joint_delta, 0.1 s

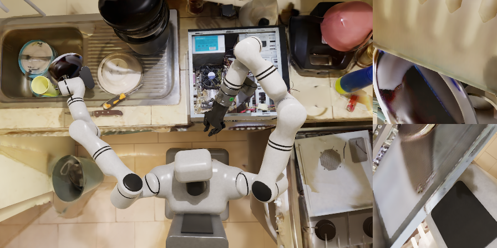R joints 99 67 -148 -44 -20 -119 290, 187 -48 231, -67 34 -66, -70 -60 39, 20. L joints -53 -73 126 13 115 51 -90, 460 644 -57, 27 49 -83, -90 -18 -40, 3. Camera 151 -2 1083, 8 4 -100, -2 -100 -4

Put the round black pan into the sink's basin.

R500500500500500500500501 L507504507520508501480519
